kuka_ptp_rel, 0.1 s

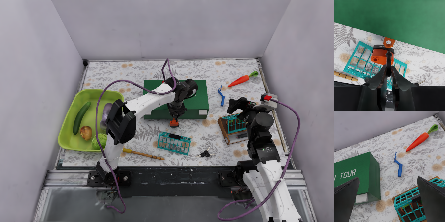R joints 6 25 26 -7 9 21, 264 -289 248, 99 -6 -10, -9 -94 -32, 93. L joints -50 119 107 -72 -14 -67, 274 -7 118, 26 8 -96, 30 -95 0, 7. Camera -209 11 972, 51 3 -86, 1 -100 -3

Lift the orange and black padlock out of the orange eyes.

L: GRIP(0.0)
